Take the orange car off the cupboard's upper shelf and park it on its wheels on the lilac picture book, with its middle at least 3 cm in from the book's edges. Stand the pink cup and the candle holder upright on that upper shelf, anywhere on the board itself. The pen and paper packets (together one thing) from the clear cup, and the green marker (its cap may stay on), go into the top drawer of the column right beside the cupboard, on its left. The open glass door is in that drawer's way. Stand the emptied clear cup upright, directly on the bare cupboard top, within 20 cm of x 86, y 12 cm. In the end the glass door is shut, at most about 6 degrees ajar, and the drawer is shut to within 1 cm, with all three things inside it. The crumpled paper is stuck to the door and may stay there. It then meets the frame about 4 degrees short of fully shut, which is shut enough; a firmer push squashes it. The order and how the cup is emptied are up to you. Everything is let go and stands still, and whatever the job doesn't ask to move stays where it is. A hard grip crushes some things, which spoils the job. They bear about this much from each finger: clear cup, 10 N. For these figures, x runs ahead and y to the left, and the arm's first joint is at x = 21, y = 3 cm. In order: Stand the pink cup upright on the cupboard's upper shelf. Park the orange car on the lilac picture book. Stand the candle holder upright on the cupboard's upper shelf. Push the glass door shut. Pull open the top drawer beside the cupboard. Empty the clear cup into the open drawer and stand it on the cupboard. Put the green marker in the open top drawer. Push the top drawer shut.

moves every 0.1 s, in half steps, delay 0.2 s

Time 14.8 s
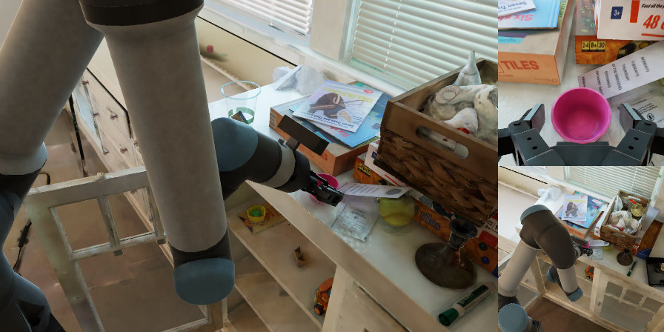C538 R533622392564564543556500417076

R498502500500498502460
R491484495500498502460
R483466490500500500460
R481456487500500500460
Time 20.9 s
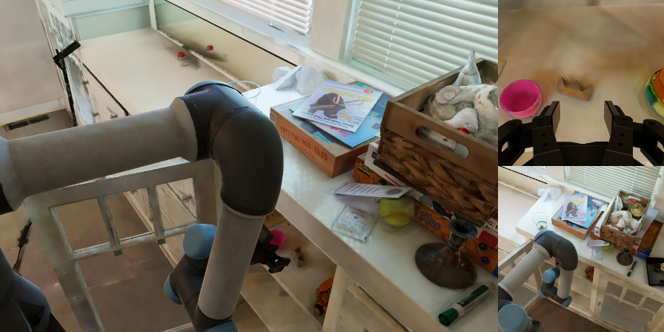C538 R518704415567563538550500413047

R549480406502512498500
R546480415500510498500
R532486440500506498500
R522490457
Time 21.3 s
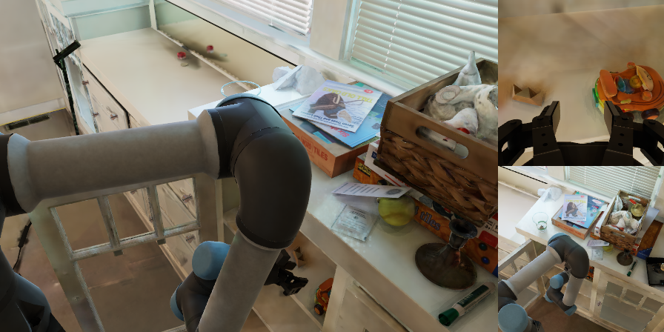C538 R527701398571562534543500410047

R511494481
R507494491
R504496499
R502496500
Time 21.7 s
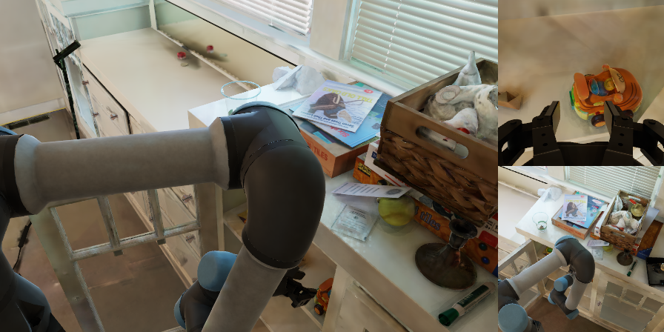C538 R531700391571562533541500409047

R502496500
R502496498
hold
hold
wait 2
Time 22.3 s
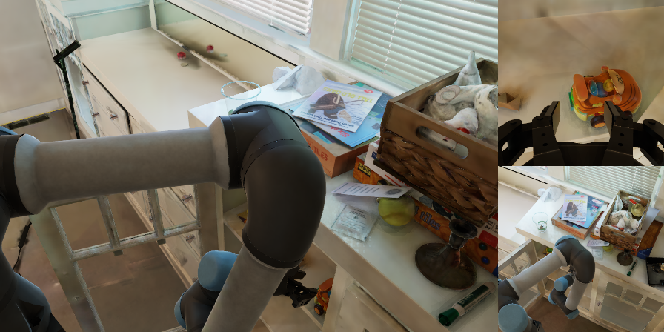C538 R531699390572562533541500409047

R515504508500502500494
R528510514500502500494
R549522523500502500495
R559530526
R561536528
R553538525
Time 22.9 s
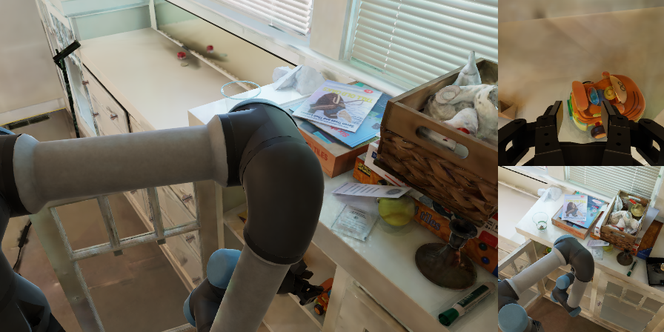C538 R537701393572562532540500409041

R538532519
R526526514
R509516507500500500460
R501512504500500500460
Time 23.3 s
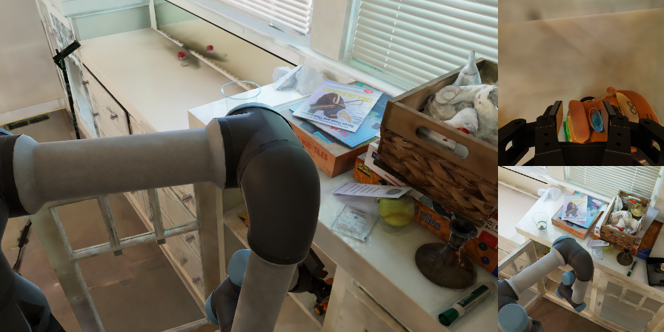C538 R546706397572561532540500408041

R496508501500500500460
R496508501500500502476
R488500513500500502481
R479492523500500502481
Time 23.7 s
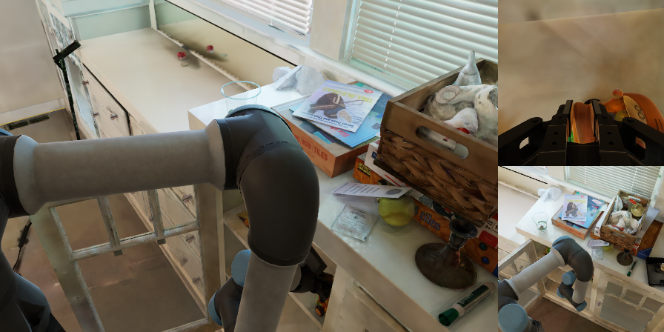C538 R548707398573561532540500408019

R469480538500500500481
R468472544
R474472541
R482478530
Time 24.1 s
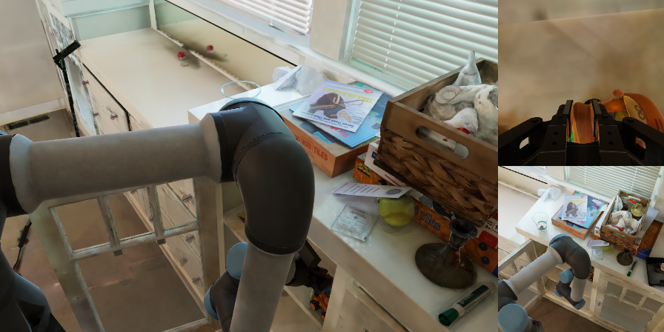C538 R544705402572562532540500408019

R492488515
R497494508
R502496502
hold
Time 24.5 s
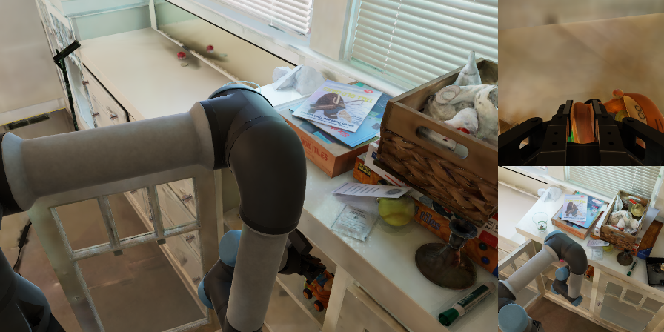C538 R541702407572561532540500408019

hold
hold
hold
hold
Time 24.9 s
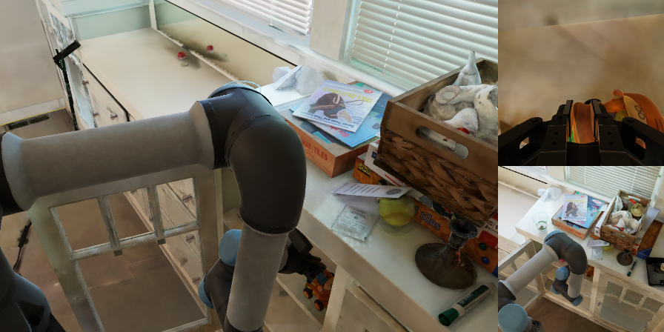C538 R541702407572561532540500408019

hold
R480498495500500502490
R463498489497500504490
R426494480497498508490
R402492475497498508490
